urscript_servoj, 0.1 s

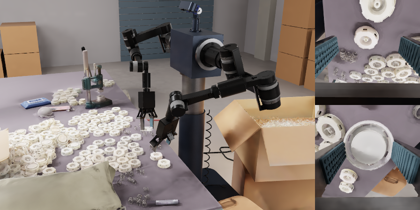R joints -19 83 -85 70 69 145, 304 49 88, 9 29 -95, -91 -37 -19, 60. L joints 20 -1 -114 72 -61 54, 318 305 91, 3 -44 -90, 93 34 -14, 83. Camera 868 1736 873, -33 -88 -34, -94 35 0
servoj([-0.3246, 1.4503, -1.4802, 1.2199, 1.2018, 2.5351]) # right
rq_move(74) # right
servoj([0.3542, -0.0200, -1.9957, 1.2529, -1.0672, 0.9378]) # left
rq_move(5) # left

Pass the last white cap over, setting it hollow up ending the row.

servoj([-0.3124, 1.4061, -1.5149, 1.2443, 1.1456, 2.4793]) # right
rq_move(111) # right
servoj([0.3891, -0.0575, -1.9633, 1.1144, -1.0424, 1.0686]) # left
rq_move(0) # left
